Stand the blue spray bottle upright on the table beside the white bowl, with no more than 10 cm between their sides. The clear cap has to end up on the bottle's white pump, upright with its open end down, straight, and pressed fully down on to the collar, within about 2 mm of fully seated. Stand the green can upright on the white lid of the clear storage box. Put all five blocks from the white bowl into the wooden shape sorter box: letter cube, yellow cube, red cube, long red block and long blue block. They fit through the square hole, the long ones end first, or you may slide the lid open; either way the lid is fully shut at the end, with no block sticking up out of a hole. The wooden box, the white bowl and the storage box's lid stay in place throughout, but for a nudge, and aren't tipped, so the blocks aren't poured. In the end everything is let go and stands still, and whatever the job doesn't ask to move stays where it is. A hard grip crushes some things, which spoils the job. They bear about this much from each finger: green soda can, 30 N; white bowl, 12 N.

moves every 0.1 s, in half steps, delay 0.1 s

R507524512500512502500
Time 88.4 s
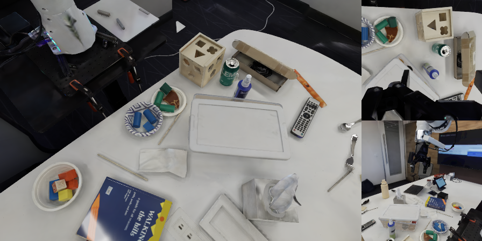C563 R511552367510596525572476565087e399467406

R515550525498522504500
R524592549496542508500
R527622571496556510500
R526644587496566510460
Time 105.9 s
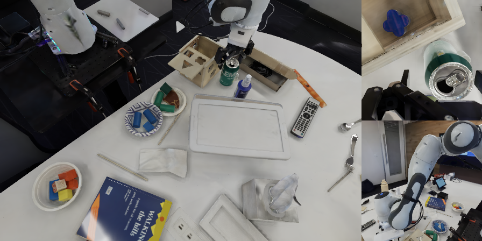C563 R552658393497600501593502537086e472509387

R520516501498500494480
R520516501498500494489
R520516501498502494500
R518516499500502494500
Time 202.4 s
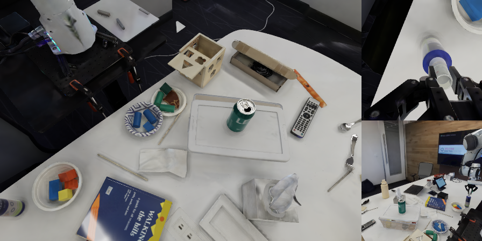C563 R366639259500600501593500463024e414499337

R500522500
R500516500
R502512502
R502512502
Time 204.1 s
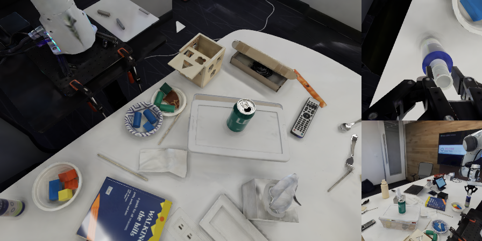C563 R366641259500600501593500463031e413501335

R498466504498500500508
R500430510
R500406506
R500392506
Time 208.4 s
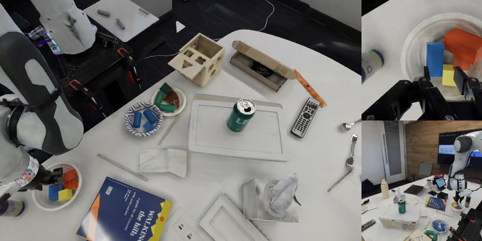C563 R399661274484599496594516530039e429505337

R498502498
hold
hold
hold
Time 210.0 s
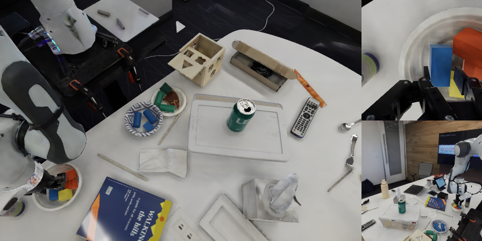C563 R397672272485599496594516530039e426513331

R494532494
R496522500
R498514504
R500506504
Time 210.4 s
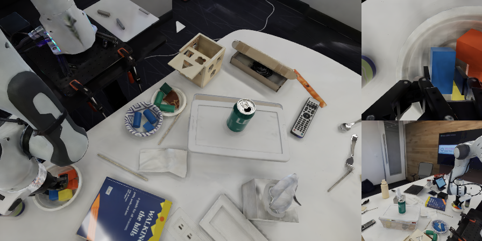C563 R396676272485599496594516530039e425516329

hold
R500498500500498500461
R500500500500498500461
R500500502500500500464
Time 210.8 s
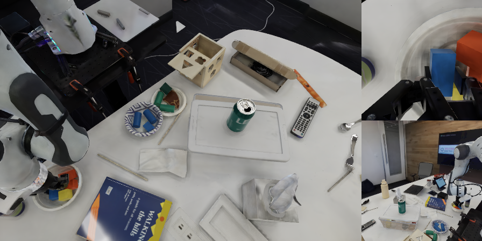C563 R396677273485599495594516530033e425517329

R500500502500500500470
R506478508500500500470
R509458516500500500470
R511430519
R513404521
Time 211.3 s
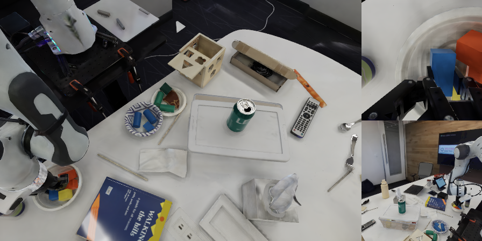C563 R396676273485599495594516530030e425516329

R509392514
R508388510
R505416516508500500490
R505444522508502498490
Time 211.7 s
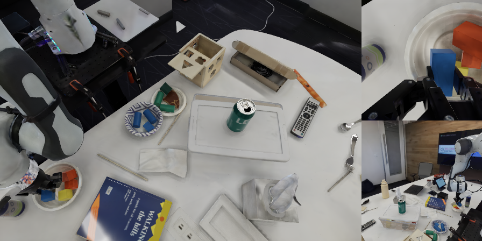C563 R397664270485599492594517531030e426508334

R503468526508502500490
R499482528508500500490
R499488526508500500490
R499486522508500500490
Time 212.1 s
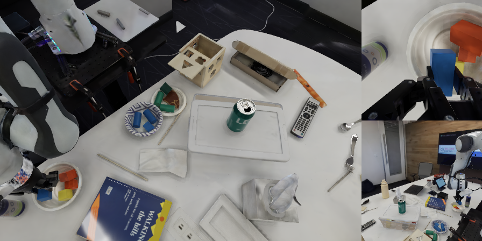C563 R398660271485599493594516530030e427504337

R501486516506500500490
R502486510
R504490504
R502496502
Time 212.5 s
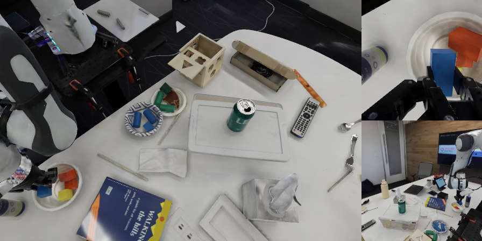C563 R398659273485599496594515532030e427502338

hold
R498504498
R498504498
R498504498
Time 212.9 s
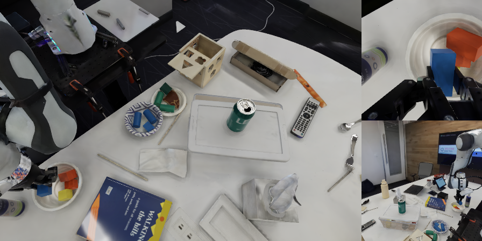C563 R398658274485599496594515531030e427501339

R498504496
R498504496
R498504496
R498504496
R498504496
R523500515500506502490
R548496534500512502490
R591488565500518504490
R624478588500524504490
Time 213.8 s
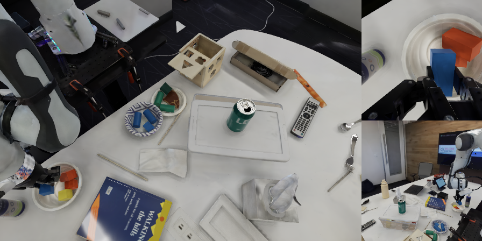C563 R401658276485599496595516528030e430501340

R647468605500530504490
R657460612500534502490
R655458616500536502490
R649456615500538500490
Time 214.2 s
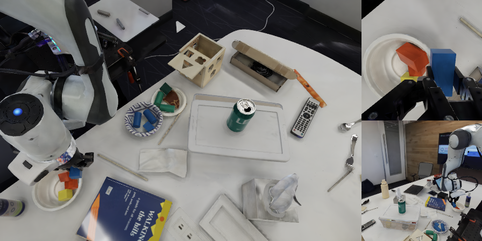C563 R419657287481598498597519517030e443499350

R642458619500538500490
R638458621500538500490
R634460625500538500490
R632460629502538500490
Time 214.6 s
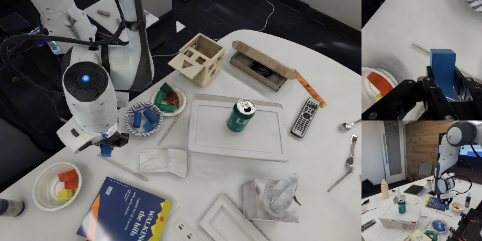C563 R445651305478598502598522498030e455494371

R628460632502538500490
R626462634502540500490
R621462638502540500490
R619462642502540498490
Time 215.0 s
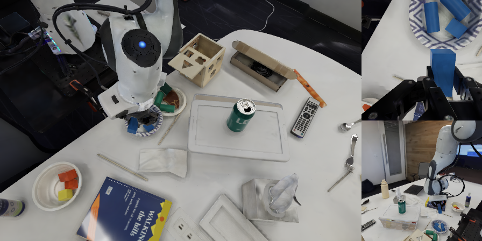C563 R466647324477597506595524480030e458490387

R617462646502538498490
R615462648502538498490
R613462650504538498490
R611462652504540498490e469476551
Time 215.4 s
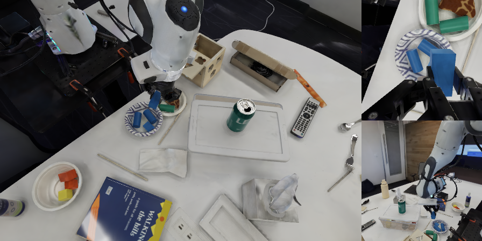C563 R483643346476597509590525464030e456487400

R607464655504540500490
R606464659506540500490
R602466667506536498490
R600466671506534498490
